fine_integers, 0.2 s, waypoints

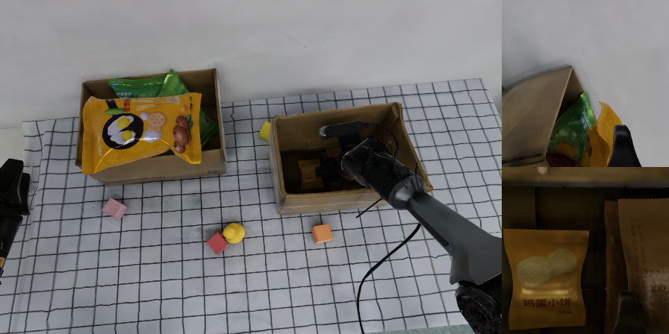R 422 -196 64, 28 -15 -95, 4 -99 17, 47. L 378 419 256, 99 -8 -13, 9 -36 93, 42. Camera 176 45 759, 35 -3 -93, -6 -100 1
42238,-19580,6439,29510,960,4100,4723,37847,41856,25588,16056,10232,13298,4185

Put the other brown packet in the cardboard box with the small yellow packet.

42189,-19573,6218,29507,961,4083,4152,37851,41844,25593,16051,10215,13297,4216
